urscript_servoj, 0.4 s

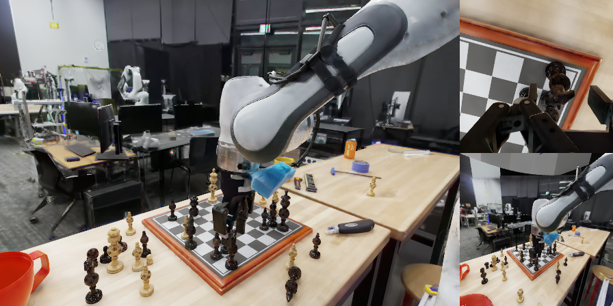R joints 8 -18 10 -151 4 135 -1, 394 124 100, 1 0 -100, -26 96 -1, 54. Camera 38 477 419, 71 -66 -25, -67 -74 4
servoj([0.1439, -0.3171, 0.1668, -2.6321, 0.0732, 2.3566, -0.0110])
rq_move(90)

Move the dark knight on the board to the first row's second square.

servoj([0.1384, -0.2346, 0.1745, -2.6455, 0.0660, 2.4416, 0.0014])
rq_move(88)
